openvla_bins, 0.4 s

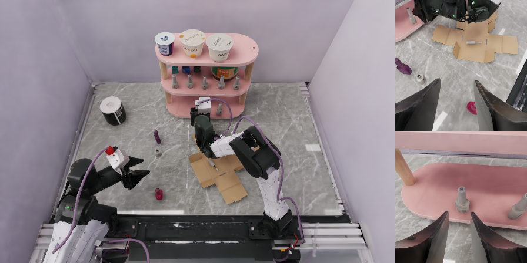R 4 -92 1078, -10 -79 61, 99 -8 6, 31. L -183 114 808, 81 -39 44, 58 68 -45, 47. Camera 966, 0 -54 -84

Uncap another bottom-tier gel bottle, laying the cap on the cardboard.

125 106 153 140 127 129 91 128 128 128 128 128 128 137
